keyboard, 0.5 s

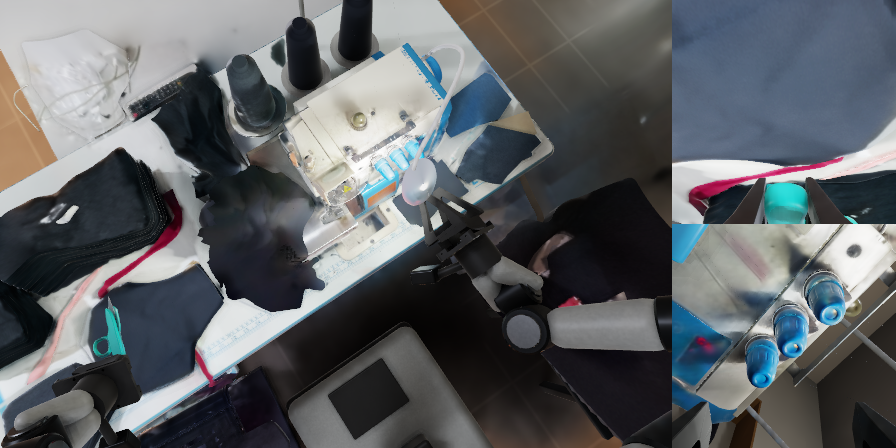R 150 660 190, -55 7 83, -57 -76 -31, 59. L -343 733 -63, -12 93 36, -95 -1 -31, 16. Camera 842, 0 98 22, 100 0 0

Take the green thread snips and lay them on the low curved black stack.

R> a3 f2 w8 k1 j6 z2 L> x7
